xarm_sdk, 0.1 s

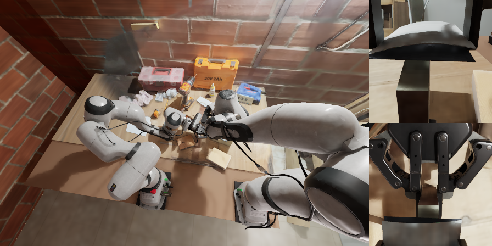R 316 -66 131, 1 1 -100, 97 -25 1, 63. L 326 -48 51, -25 -91 -33, -96 27 0, 20. Camera -99 20 929, 49 13 -86, 14 -99 -7
right.set_servo_cartesian([316.1, -65.7, 131.0, 179.3, -0.8, 75.4])
right.set_gripper_position(598)
left.set_servo_cartesian([326.4, -47.7, 51.2, -179.4, -70.5, -106.2])
left.set_gripper_position(192)

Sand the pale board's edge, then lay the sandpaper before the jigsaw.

right.set_servo_cartesian([331.8, -26.0, 119.2, 180.5, 0.3, 74.3])
right.set_gripper_position(213)
left.set_servo_cartesian([324.4, -47.1, 46.4, -180.6, -70.1, -105.3])
left.set_gripper_position(2)
